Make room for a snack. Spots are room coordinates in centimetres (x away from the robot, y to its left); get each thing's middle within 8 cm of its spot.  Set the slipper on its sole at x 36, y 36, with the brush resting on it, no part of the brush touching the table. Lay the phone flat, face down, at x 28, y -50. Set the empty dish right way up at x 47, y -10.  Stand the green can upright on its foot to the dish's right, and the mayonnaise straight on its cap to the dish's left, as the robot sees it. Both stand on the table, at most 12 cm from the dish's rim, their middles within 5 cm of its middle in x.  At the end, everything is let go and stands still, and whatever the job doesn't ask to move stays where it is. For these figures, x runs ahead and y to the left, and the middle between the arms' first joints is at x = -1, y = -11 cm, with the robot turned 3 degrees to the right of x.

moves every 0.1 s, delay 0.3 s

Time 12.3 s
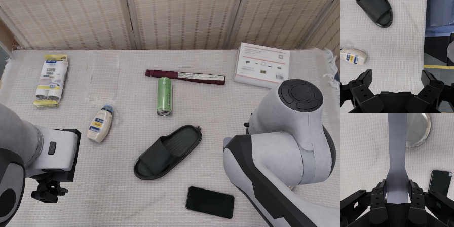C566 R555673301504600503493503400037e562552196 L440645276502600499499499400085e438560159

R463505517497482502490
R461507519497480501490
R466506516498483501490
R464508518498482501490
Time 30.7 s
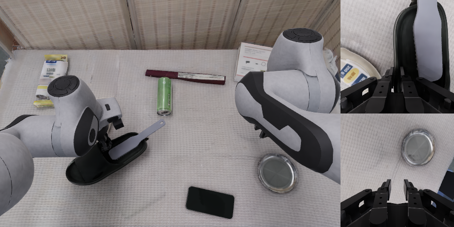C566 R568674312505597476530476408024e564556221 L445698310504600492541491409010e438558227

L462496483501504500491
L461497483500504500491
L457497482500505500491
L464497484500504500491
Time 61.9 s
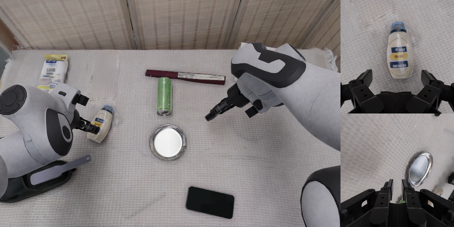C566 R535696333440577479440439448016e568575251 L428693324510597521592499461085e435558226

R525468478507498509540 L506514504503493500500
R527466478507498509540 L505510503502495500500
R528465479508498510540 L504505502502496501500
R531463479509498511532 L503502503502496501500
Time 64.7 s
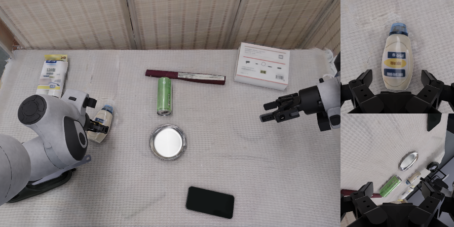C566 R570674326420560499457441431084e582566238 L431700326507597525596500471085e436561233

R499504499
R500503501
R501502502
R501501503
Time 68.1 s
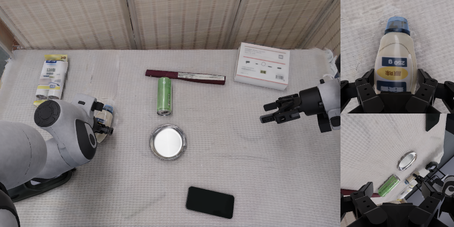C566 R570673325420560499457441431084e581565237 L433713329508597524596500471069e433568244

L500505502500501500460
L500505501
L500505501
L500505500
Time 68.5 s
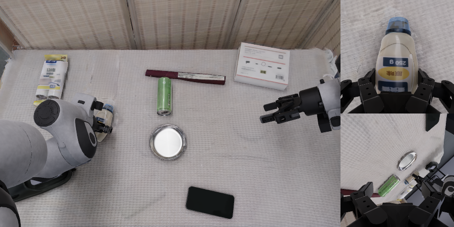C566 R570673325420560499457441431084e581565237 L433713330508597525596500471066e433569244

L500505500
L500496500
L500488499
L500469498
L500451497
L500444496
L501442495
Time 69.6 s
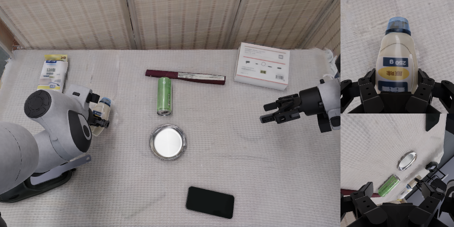C566 R570673325420560499457441431084e581565237 L432702333509596526595500469066e435564238

L501490486498498501490
L501489489
L501489493
L500491497
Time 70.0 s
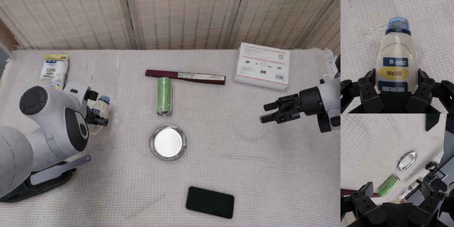C566 R570673325420560499457441431084e581565237 L432699332508596525595500469066e436562235

L499496499
hold
L500503502
L500503502
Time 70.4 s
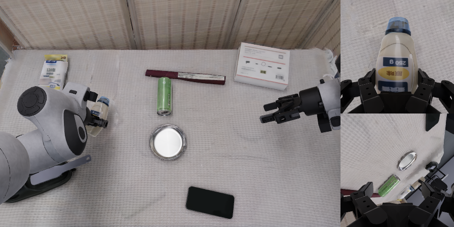C566 R570673325420560499457441431084e581565237 L433696329508597525596500471066e437560231

L500503503
L500503503
L500503503
L500503503
L500502503
L500502504
L500501504
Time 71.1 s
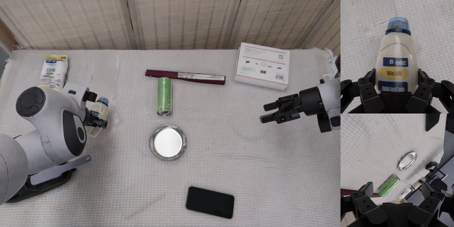C566 R570673325420560499457441431084e581565237 L433696329508597525596500471066e437560231

L500500504
L500499503
L500499502
hold
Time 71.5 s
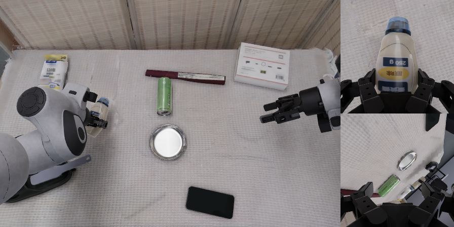C566 R570673325420560499457441431084e581565237 L433697329508597524596500471066e437560231

hold
hold
hold
L501500499498501502490
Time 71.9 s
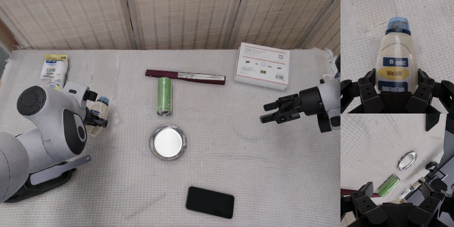C566 R570673325420560499457441431084e581565237 L433696330508597525596500471066e437560232

L503499497496502504490
L507498494490504508490
L511496491485505511490
L513493490482506514490
L513491490480507515490
L513491490479507516490
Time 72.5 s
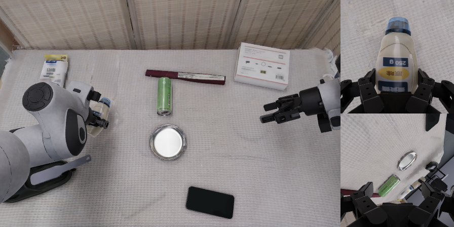C566 R570673325420560499457441431084e581565237 L434697329503598519594503467066e438560232

L511492490479507517490
L510494491479507518490
L510495491479507518490
L510495491479508519490
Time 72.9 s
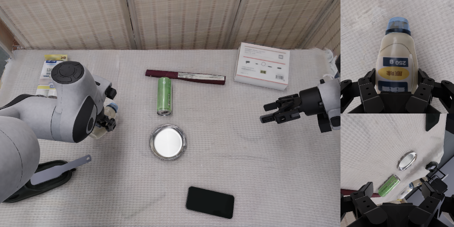C566 R570673325420560499457441431084e581565237 L439694325490599499590509457066e442561232

L510495492479508519490
L511495492478508519490
L512494492478508519490
L512494492478508519490
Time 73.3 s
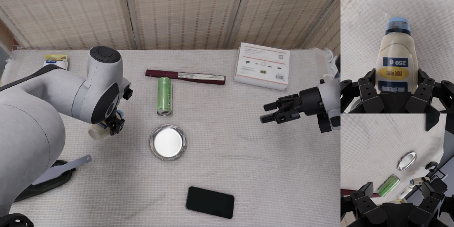C566 R570673325420560499457441431084e581565237 L443692321472594480583513446066e447564237

L512493492478508518490
L513493492478508518490
L513492493477508518490
L513491493476509518490
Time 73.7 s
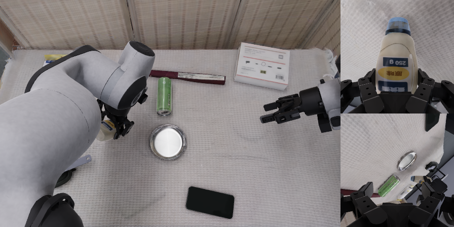C566 R570673325420560499457441431084e581565237 L447691318454582465575515436066e453570244

L513491493475510518490
L514491493475510517490
L514490492475509517490
L514491493476509517490
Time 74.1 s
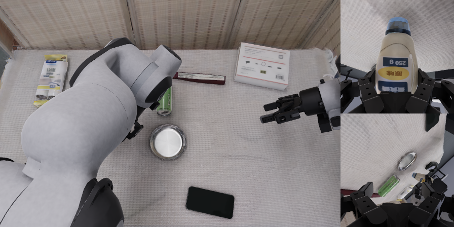C566 R570673325420560499457441431084e581565237 L451689315438563454567514428066e461579252

L513493493476508516490
L510501496481506512490
L507508498486503508490
L503510499490501505490
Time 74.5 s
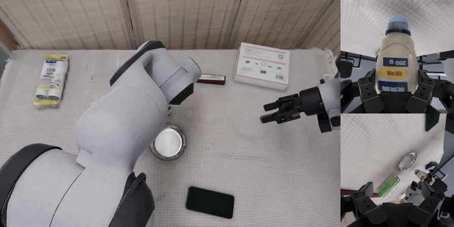C566 R570673325420560499457441431084e581565237 L455687312424541450558508419066e470590257

L500507500492500503490
L499502500493500502490
L499500499493500501490
L500499499494500501490
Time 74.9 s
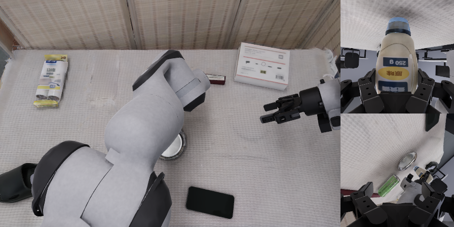C566 R570673325420560499457441431084e581565237 L458692312419529450554504416066e475600260

L500501498494500500490
L499504498495500500490
L499504498495500500490
L499504498495500500490
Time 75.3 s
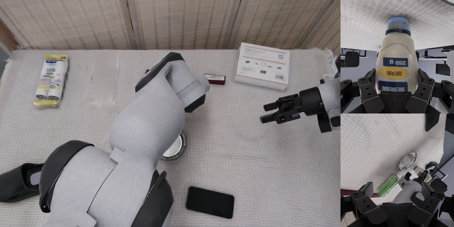C566 R570673325420560499457441431084e581565237 L458694312418528449554504416066e476603261

L499504498495500500490
L499504498495500500490
L499504498495500500490
L499504498495500499490
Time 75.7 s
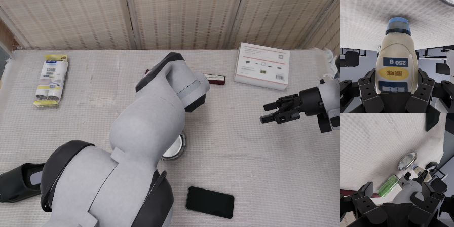C566 R570673325420560499457441431084e581565237 L458694312418527449554504416066e476603261

L499504497496500499490
L499504496497499500490
L499504496
L499504496
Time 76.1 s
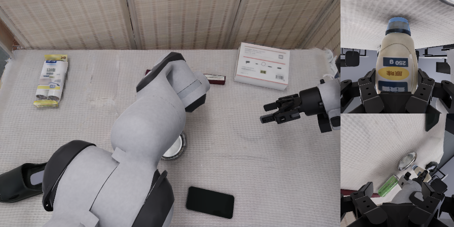C566 R570673325420560499457441431084e581565237 L458694312418526449553502415065e476604261

L499504496497499500519
L499504496497499499519
L499504496497499499519
L499504496497499500513
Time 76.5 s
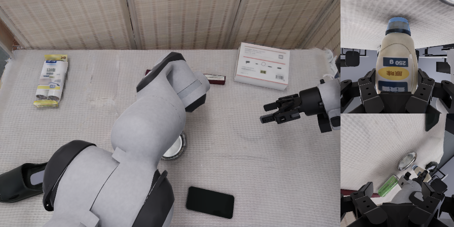C566 R570673325420560499457441431084e581565237 L458694312418526449553502415065e476604262

L499504496
L499504496
L499504496
L499504496
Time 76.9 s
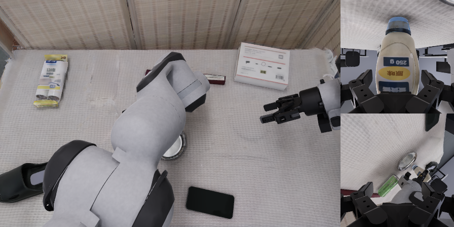C566 R570673325420560499457441431084e581565237 L458694312418526449553502415085e476604262

L499504496
L499504496
L499504496
L499504496
L505497499
L510489502
L521474509
L532459515
L540448520
L543442523
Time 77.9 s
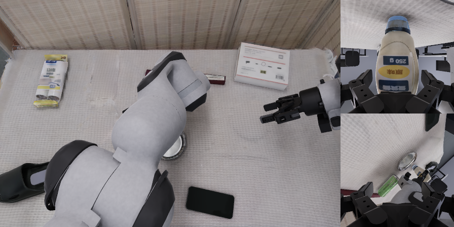C566 R570673325420560499457441431084e581565237 L458693313418525448554500416085e476605262

L545445517501502496500
L546449511501504494500
L543463495501506490500
L540474482501508486500
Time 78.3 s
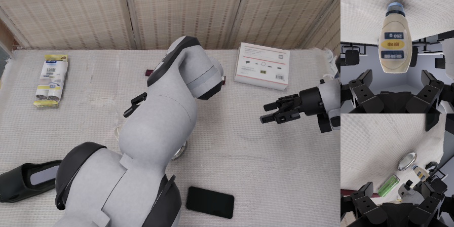C566 R570673325420560499457441431084e581565237 L469680318419525448554500416085e479608261

L531482476501508486500
L527487468501509484500
L524489461502509482500
L520491460502508483500
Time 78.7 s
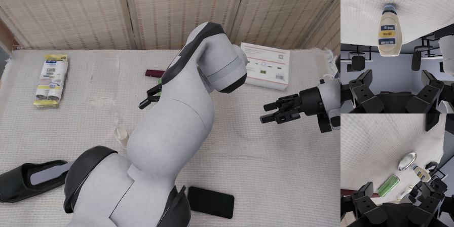C566 R570673325420560499457441431084e581565237 L482671319418534454548497412085e483605258

L520492456503508483500
L521494453504508483500
L519496455504507484500
L519499453504507484500
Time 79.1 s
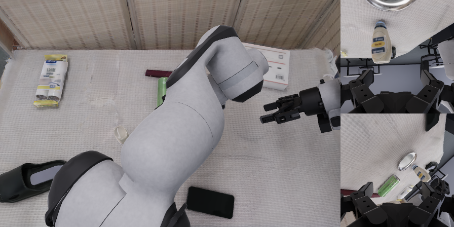C566 R570673325420560499457441431084e581565237 L492670313420547463537490408085e482593251

L520502452505507483500
L518503455505506483500
L518505454505507483500
L519506454504507482500
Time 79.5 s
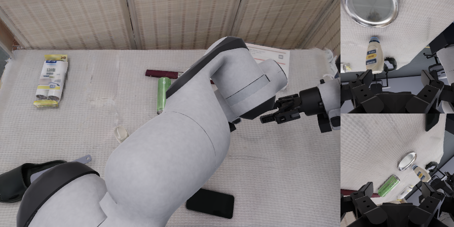C566 R570673325420560499457441431084e581565237 L501671304425560472526487404085e479582244

L518506455504506483500
L518509455504507483500
L519511455504507483500
L518512457504507483500
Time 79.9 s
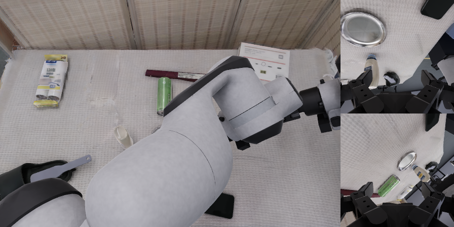C566 R570673325420560499457441431084e581565237 L511675295434572481514487402085e475573237

L518514457504507483500
L518515457504506483500
L518517458503506483500
L517518458503506483500
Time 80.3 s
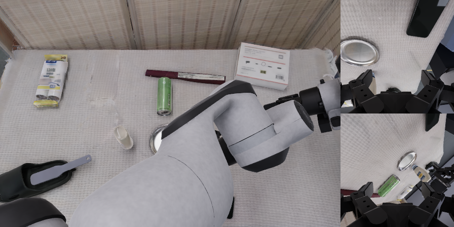C566 R570673325420560499457441431084e581565237 L520681286445583489502488401085e473568230

L517520459503507483500
L517520460503507483500
L510513468502504487500
L507515471502503489500
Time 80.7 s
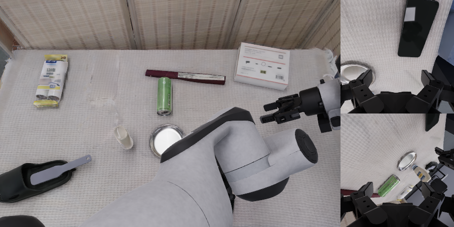C566 R570673325420560499457441431084e581565237 L529689277458591496491492401085e471565226

L506515475502502490500
L506517477502502490500
L504516479502501491500
L503513483502501493500
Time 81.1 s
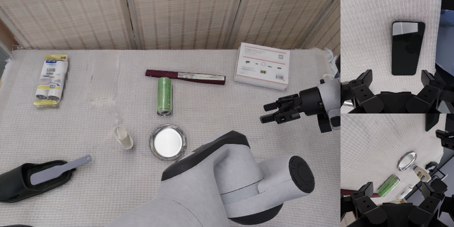C566 R570673325420560499457441431084e581565237 L535696269469595500483495402085e471564224

L501512487502500495500
L499511491502499496500
L498510493502498497500
L498509494502498497500
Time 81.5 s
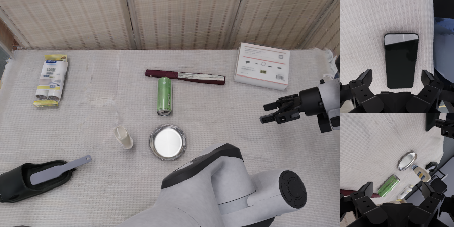C566 R570673325420560499457441431084e581565237 L538702264476597502478497402085e471564223

L497508495503498498500
L497508496503498498500
L497507496503497498500
L497505496502497498500
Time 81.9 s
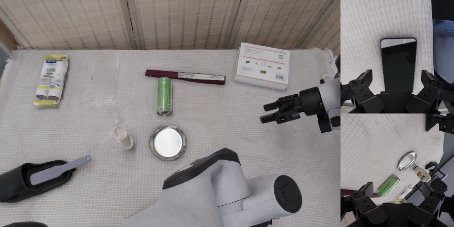C566 R570673325420560499457441431084e581565237 L539705263479598502477497403085e472565224

L497502497502497498500
L496499497502497498500
L496498498503497499500
L496497498503497499500
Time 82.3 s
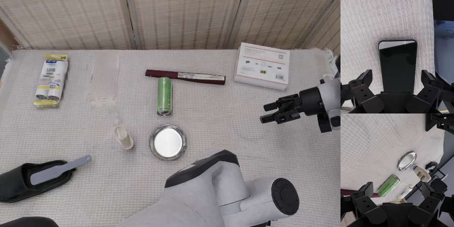C566 R570673325420560499457441431084e581565237 L539708263479598502477497403085e473566225

L496497498502497499500
L496497498502498499500
L496496498
L496495499
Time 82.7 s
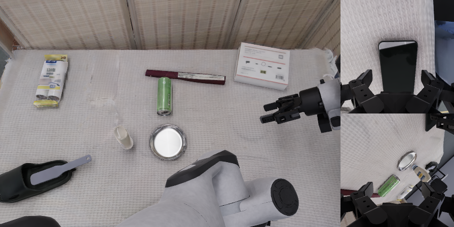C566 R570673325420560499457441431084e581565237 L539708263479598503477498403085e473566225

L498495500
L499496500
hold
hold
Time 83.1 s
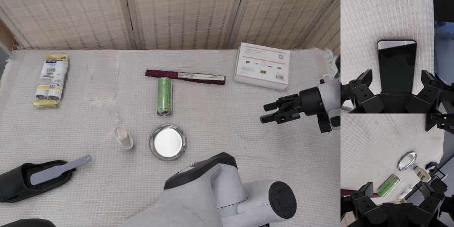C566 R570673325420560499457441431084e581565237 L538708262480598504479499402085e473565225

hold
L500502500
hold
hold
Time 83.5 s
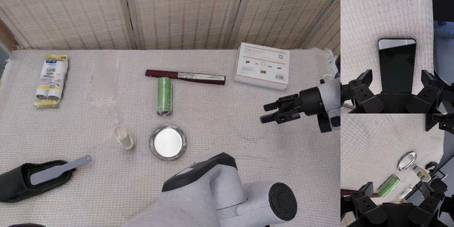C566 R570673325420560499457441431084e581565237 L538707262480598504479500402085e472564224

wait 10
L502500501
L502500501
L502502501
L502504501
L502509502
L502513502
L501516502
L501516501
L501514501
L501512501
